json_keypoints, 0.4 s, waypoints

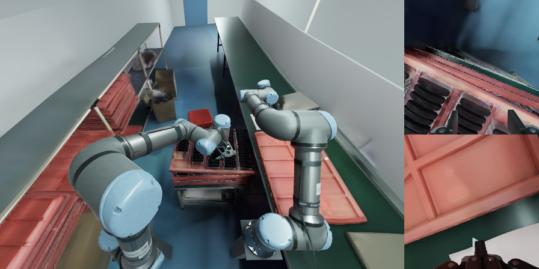R 715 -541 89, -20 -34 -92, 35 85 -39, 1. L 377 -132 128, 0 0 -100, -39 92 0, 59. Camera -110 -53 902, 66 2 -75, -1 -100 -3
{"right": {"points": [738.6, -500.3, 199.8, 710.7, -549.7, 93.5, 718.3, -531.4, 85.2]}, "left": {"points": [377.7, -131.6, 247.5, 361.8, -95.2, 127.6, 392.7, -168.1, 127.5]}}

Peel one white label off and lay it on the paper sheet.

{"right": {"points": [828.5, -487.5, 146.7, 814.8, -535.8, 37.2, 819.8, -517.6, 30.4]}, "left": {"points": [377.5, -131.4, 247.5, 361.4, -94.9, 127.5, 392.7, -168.2, 127.5]}}
